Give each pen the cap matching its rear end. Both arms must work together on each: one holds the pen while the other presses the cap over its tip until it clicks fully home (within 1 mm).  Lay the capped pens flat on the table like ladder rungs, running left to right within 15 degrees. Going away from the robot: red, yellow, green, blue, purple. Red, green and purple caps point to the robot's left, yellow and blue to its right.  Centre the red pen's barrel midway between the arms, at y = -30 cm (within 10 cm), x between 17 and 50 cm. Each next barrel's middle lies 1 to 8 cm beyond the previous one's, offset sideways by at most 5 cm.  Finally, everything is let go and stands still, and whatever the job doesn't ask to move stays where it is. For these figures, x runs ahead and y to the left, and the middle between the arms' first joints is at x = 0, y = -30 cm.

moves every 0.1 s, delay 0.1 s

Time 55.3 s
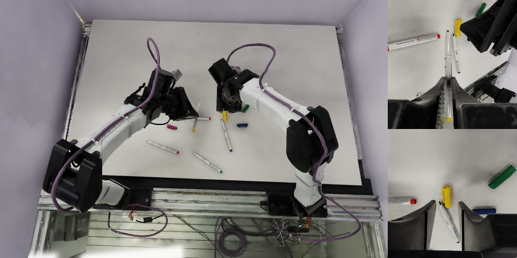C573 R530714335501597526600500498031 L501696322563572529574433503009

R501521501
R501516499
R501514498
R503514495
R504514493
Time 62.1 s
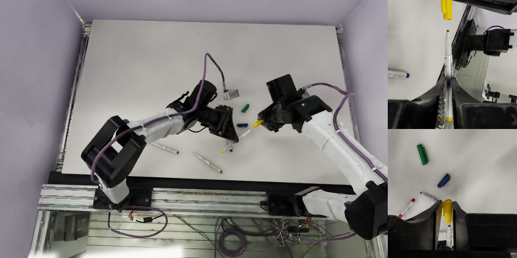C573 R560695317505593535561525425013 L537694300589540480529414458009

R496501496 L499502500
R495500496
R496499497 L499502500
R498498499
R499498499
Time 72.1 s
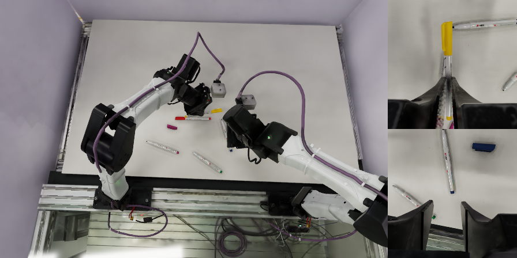C573 R532696302484587546598508518038 L506707329561579494508486401009

R458517469501465505500 L487518533518515505492
R459516468501465505505 L495523529514510502492
R459516468501466505505 L501527526511506500492
R459516467501466505505 L504523524510502498492
R460516465501466505500 L506520523509500497492
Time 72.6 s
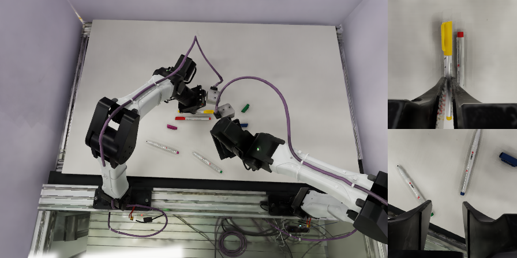C573 R524699297474586545588502547043 L501715332555583493496495400009

R461516464501465506500 L507513523509499497492
R462515463502465506500 L508507525509499496492
R466514466500470506500 L508504524508499496492
R468512469499474506500 L507503522507499496492
R472509473497480507500 L507502520507499497514
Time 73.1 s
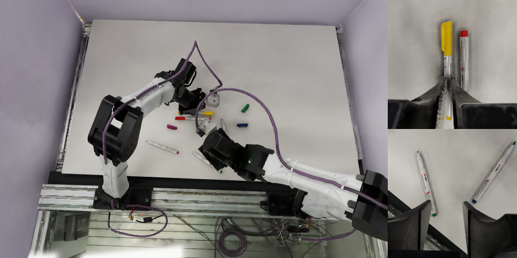C573 R516703290464584541568493573044 L501719333555584494494497400009

R476509475496484507500 L506502520506499497514
R480508476494487508500 L506500519506499497512
R482508477493489507500 L506498519506498497500
R483509477493490507500 L506484518506498497500
R483508477492491507500 L506473518506499497500
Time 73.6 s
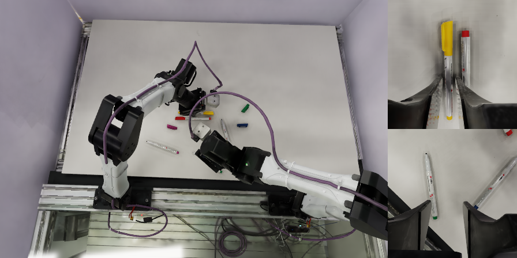C573 R514703290462583541563490577044 L501719333555584494494497400022

R483508477492491507500 L506470518506499497500
R484507479492492507500 L508464519507498497500
R486503484494494506500 L508462518507498497500
R489500489495496506500 L508462517507498497500
R492498493497497504500 L509460517508498496500
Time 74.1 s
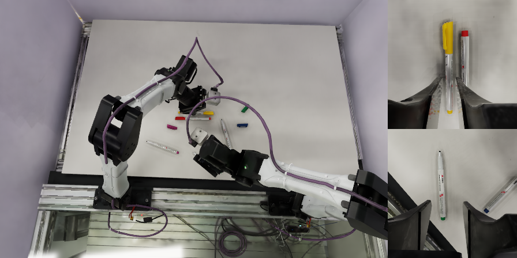C573 R511705285455582535558497582044 L501715333553584493494495400022

R496499496498498502500 L510462516508498496500
R500499498 L510464515508497496500
L510465515508497496500
L510466516507497496500
R502500501 L510465516507497496500
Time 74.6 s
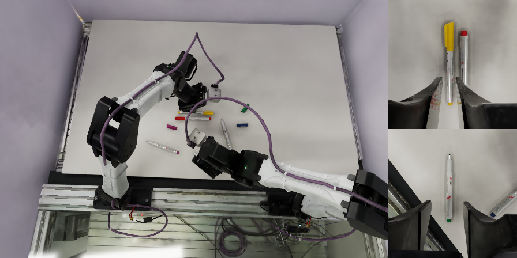C573 R509705284453582532556500583044 L501711334553585493495495400022

R502500501 L510467517508497496500
R502500501 L510471515507497496500
R502500501 L509475514507497496500
L510475514508498496500
L510475515508498495500
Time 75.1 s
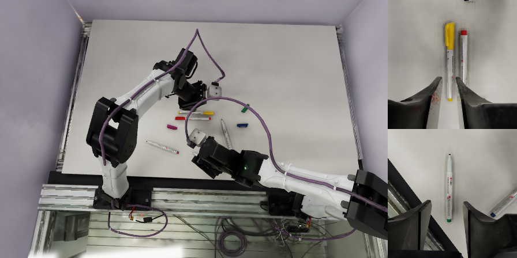C573 R509705284453582532556500583044 L501709334552585493496495400022

L510475515508498495500
L510476514508498495500
L509482511506499496500
L506492507504500498500
L504501503
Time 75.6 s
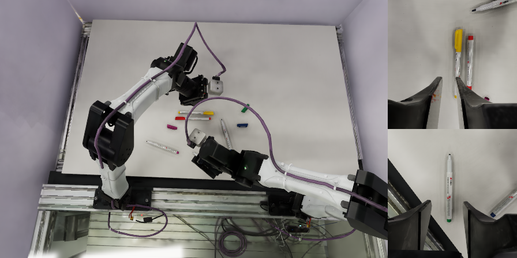C573 R510705284453582532556500583044 L503701338556583501498502400022

L502505500
L500506499
L499506499
L499506499
L499506499
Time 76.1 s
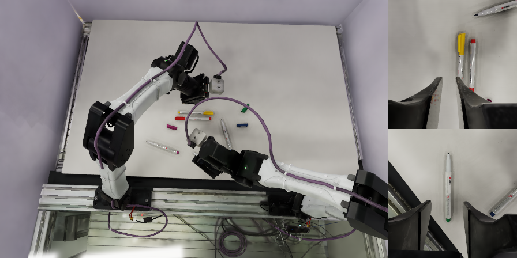C573 R510705284454582532556499583044 L504701338557582501497503400022

L499506499
L499506499
L499506499
L499506499
L504506500498496502500
L510505501498493504500
L520504503498486506500
L529501506498481507500
L535497510500476506505
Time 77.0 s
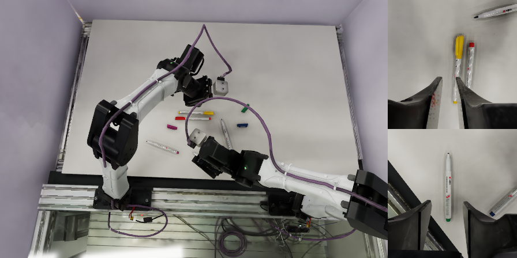C573 R510705284454582532556499583044 L507704337552585502503500400022

L537496512501473505505
L536497512501470503506
L537497512502469502500
L539497511503468500500
L541496510504468499500
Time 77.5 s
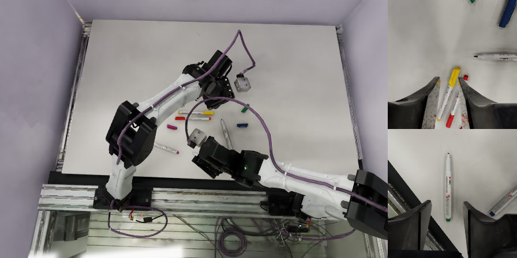C573 R510705284454582532556499583044 L523706337543589516532501405028

L543495509505468496500
L541494509506470495500
L529493509505476495500
L525492510505478494505
L522492510505481494505
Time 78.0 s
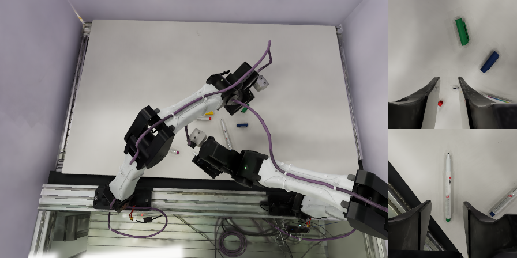C573 R510705284454582532556499583044 L537707335538588529556503417029

L522491511506482494500
L522492508505485494500
L518492507505488495500
L514491508505490495500
L512491510505491495500
